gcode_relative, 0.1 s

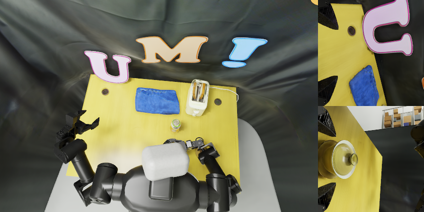R 205 -11 53, -26 93 -25, 96 26 0, 92. L 381 442 250, 76 -32 -56, -39 -92 -1, 92. Camera 60 15 1384, 34 2 -94, 8 -100 1

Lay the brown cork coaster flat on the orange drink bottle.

T1 G91 G1 X1.1 Y-4.2 Z4.7
